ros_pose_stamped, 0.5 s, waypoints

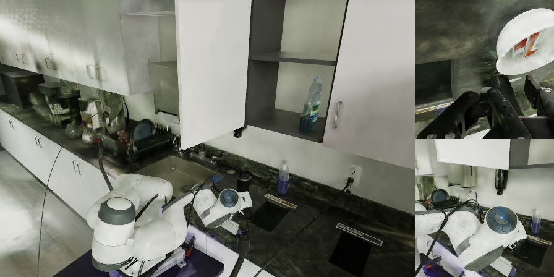R 330 -250 232, 66 30 -69, -11 95 30, 35. Camera -609 -746 1048, 76 52 -38, 57 -82 0
pose: {position: {x: 0.3297, y: -0.2503, z: 0.2323}, orientation: {x: 0.005, y: 0.920, z: 0.164, w: 0.356}}
gripper: {position: 0.0352}

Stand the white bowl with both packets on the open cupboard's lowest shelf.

pose: {position: {x: 0.3441, y: -0.2455, z: 0.1842}, orientation: {x: 0.004, y: 0.920, z: 0.167, w: 0.355}}
gripper: {position: 0.0354}
